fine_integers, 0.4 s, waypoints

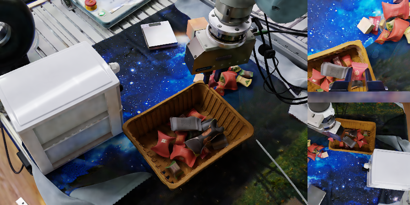R 430 -57 126, 2 2 -100, -42 -91 -3, 21. Camera 123 411 724, 46 -40 -79, -65 -76 1
43050,-5690,12596,-30460,6692,-255,2143

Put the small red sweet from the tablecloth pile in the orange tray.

43590,-2174,4179,-30714,6748,-108,1446
